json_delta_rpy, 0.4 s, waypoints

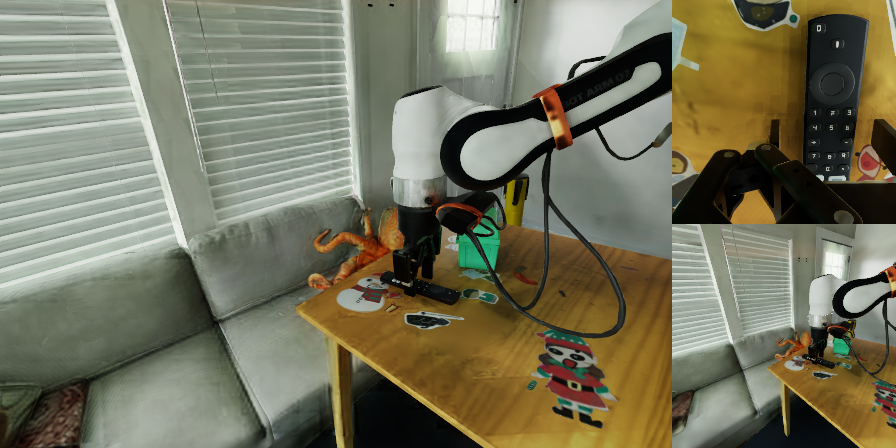R 646 72 17, 0 0 -100, -9 100 0, 68. Camera 354 536 374, 68 -62 -38, -70 -71 -9

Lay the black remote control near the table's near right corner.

{"arm": {"position": {"x": 0.6, "y": -0.3, "z": -3.2}, "rotation": {"roll": -0.3, "pitch": 0.1, "yaw": -0.1}}}
